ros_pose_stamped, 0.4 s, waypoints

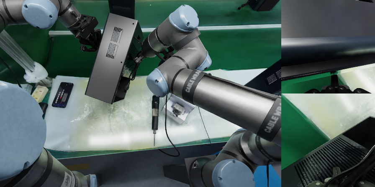R 514 -52 232, 28 42 -86, -79 61 4, 1. L 579 106 226, -13 -44 -89, -77 61 -19, 0. Camera 77 0 753, 44 -10 -89, -11 -99 5
right_pose: {position: {x: 0.5136, y: -0.0520, z: 0.2317}, orientation: {x: -0.420, y: 0.869, z: 0.134, w: 0.226}}
right_gripper: {position: 0.0007}
left_pose: {position: {x: 0.5785, y: 0.1063, z: 0.2262}, orientation: {x: 0.406, y: -0.883, z: 0.180, w: 0.155}}
left_gripper: {position: 0.0004}

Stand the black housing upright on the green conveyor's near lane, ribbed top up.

right_pose: {position: {x: 0.5254, y: -0.0659, z: 0.2514}, orientation: {x: -0.400, y: 0.874, z: 0.092, w: 0.261}}
right_gripper: {position: 0.0004}
left_pose: {position: {x: 0.5986, y: 0.0747, z: 0.2422}, orientation: {x: 0.360, y: -0.896, z: 0.218, w: 0.140}}
left_gripper: {position: 0.0000}
